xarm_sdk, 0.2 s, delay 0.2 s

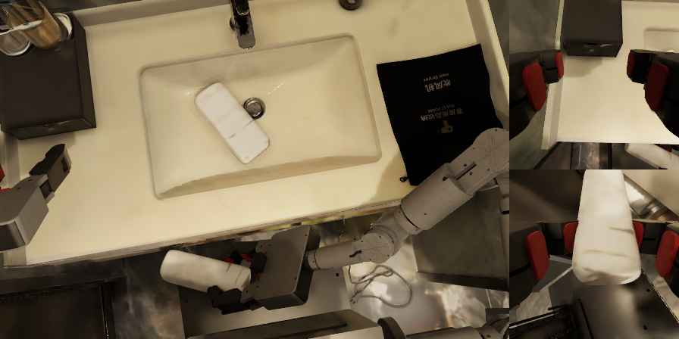R 173 108 318, -5 74 -67, 76 -40 -51, 40. L 463 400 650, 58 -1 -81, -1 -100 0, 106. Camera 214 7 1536, 18 -3 -98, -17 -99 0
right.set_servo_cartesian([172.8, 108.5, 318.2, -142.4, -32.9, 39.2])
right.set_gripper_position(320)
left.set_servo_cartesian([463.3, 399.5, 650.2, -179.8, -35.6, -0.9])
left.set_gripper_position(850)

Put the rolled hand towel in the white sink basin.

right.set_servo_cartesian([175.2, 122.0, 417.8, -143.5, -31.9, 41.8])
right.set_gripper_position(239)
left.set_servo_cartesian([463.4, 399.7, 650.4, -179.8, -35.5, -0.9])
